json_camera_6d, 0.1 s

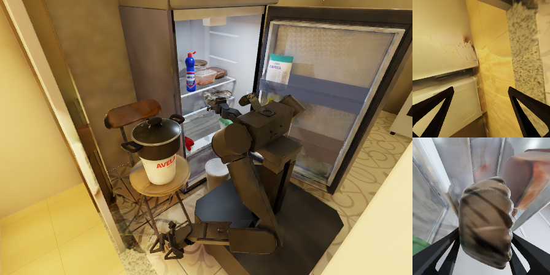R 79 -256 1487, -29 -56 77, 2 -81 -58, 71. L -201 503 904, -82 57 6, 48 62 62, 99. Camera 1224, 0 -83 -56
{"right": {"position": [0.079, -0.256, 1.487], "rotation": [-0.957, 0.157, -0.244, 0.016, -0.811, -0.584], "gripper": 0.071}, "left": {"position": [-0.201, 0.503, 0.904], "rotation": [-0.310, -0.539, 0.783, 0.477, 0.624, 0.619], "gripper": 0.099}}

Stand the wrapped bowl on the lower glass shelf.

{"right": {"position": [0.083, -0.252, 1.504], "rotation": [-0.960, 0.166, -0.227, -0.006, -0.820, -0.573], "gripper": 0.030}, "left": {"position": [-0.201, 0.503, 0.904], "rotation": [-0.310, -0.539, 0.783, 0.478, 0.624, 0.618], "gripper": 0.100}}
